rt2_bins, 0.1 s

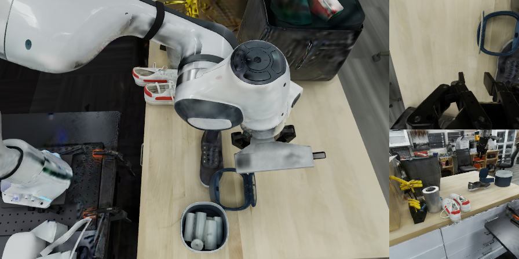R 662 -29 266, 26 2 -97, -96 5 -26, 37. Camera 481 -261 845, 2 46 -89, 100 -6 -1

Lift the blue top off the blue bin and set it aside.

0 124 116 119 132 135 129 139
